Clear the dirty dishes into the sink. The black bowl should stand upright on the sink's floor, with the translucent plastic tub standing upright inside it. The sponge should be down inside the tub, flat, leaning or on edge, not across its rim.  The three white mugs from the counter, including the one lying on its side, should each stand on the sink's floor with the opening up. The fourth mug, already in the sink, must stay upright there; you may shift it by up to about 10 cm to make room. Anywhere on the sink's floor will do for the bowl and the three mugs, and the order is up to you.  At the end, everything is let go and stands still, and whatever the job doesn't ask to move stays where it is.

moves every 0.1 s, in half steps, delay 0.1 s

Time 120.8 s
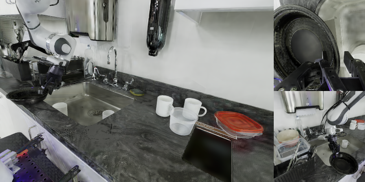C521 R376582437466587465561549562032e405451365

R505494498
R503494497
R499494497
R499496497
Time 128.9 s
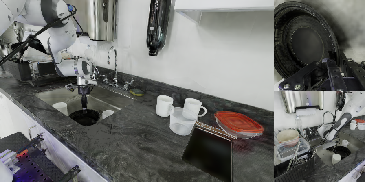C521 R426618447514587453474549583012e413480387

R499498497500502500520
R499498497500500500512
hold
hold
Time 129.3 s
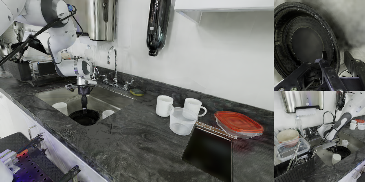C521 R426618447514587453475549584032e413479387

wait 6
R495468515
R491438531
R487412534503506503500
R482394531501510507500
R483386499502520514500
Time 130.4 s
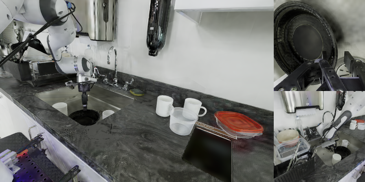C521 R426612450514588454475548584032e413477386

R485386469503526519500
R493390427505534524500
R498392390508538527500
R507406381509540528511
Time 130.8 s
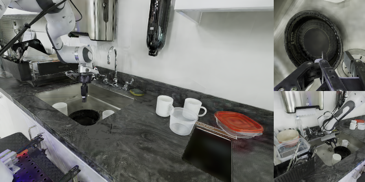C521 R425597448503589455483544588032e414468379

R513420386514536528511
R512438409514528522508
R525452424517528521506
R536462437517530521506
